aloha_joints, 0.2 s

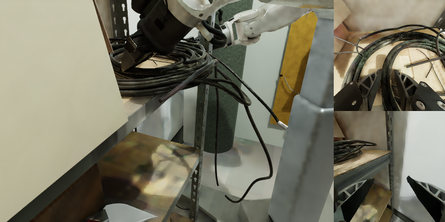R joints -124 -93 97 -99 0 -9 8, 362 -230 -34, 96 1 -29, -1 -100 -4, 78. L joints 80 -68 -72 -96 -8 49 -24, 502 105 23, 58 -41 -71, -58 -82 0, 27. Camera 471 585 170, -8 -88 -46, -100 9 -1
[1.402, -1.178, -1.249, -1.668, -0.148, 0.852, -0.411, 0.34, -2.158, -1.617, 1.690, -1.731, 0.008, -0.159, 0.135, 1.00]

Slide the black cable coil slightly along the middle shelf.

[1.312, -1.161, -1.192, -1.582, -0.140, 0.817, -0.480, 0.00, -2.158, -1.617, 1.690, -1.731, 0.008, -0.159, 0.135, 1.00]
